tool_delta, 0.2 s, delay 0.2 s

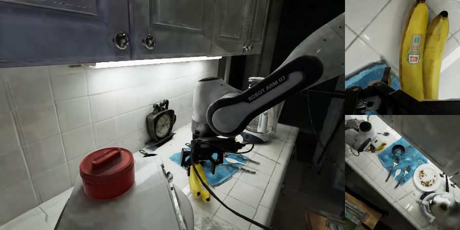R 109 432 566, 0 100 1, -99 0 -14, 83. Camera 506, 1 34 94, 100 -2 0

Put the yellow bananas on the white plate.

R498501522500501507500
